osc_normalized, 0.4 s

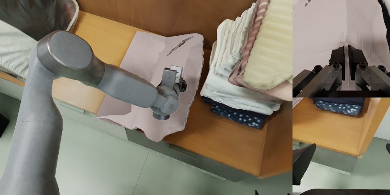R 307 -336 195, 80 20 -56, 27 -96 3, 98. L 646 64 112, 75 -6 -66, 7 -98 17, 8. Camera 117 15 989, 40 16 -90, 37 -93 0

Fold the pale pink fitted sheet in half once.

[0.000, 0.000, 0.000, 0.000, 0.000, 0.000, -1.00, 0.006, -0.078, -0.223, 0.002, -0.004, 0.000, 1.00]
